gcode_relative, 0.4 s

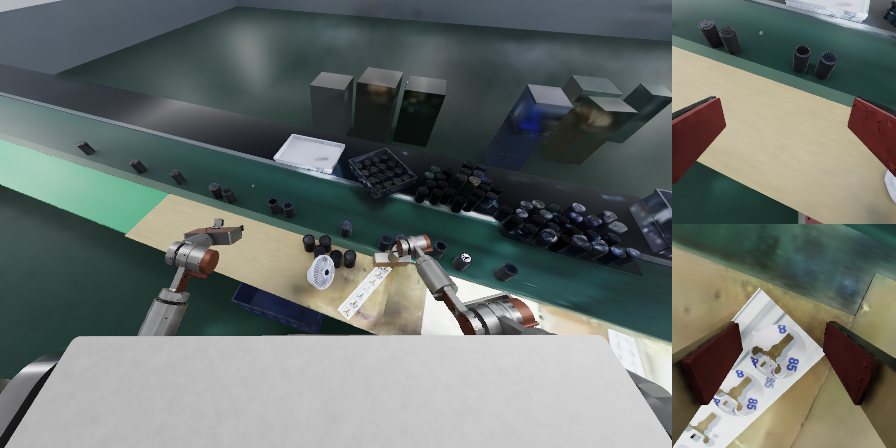R 524 -243 17, 21 -1 -98, 0 -100 1, 56. L 556 421 294, 74 1 -68, 3 -100 2, 84. Base. Camera 62 2 1006, 59 0 -81, 0 -100 0

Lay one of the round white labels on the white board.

T1 G91 G1 X0.7 Y-0.4 Z-1.9 A0.0 B0.0 C0.0 S55.6
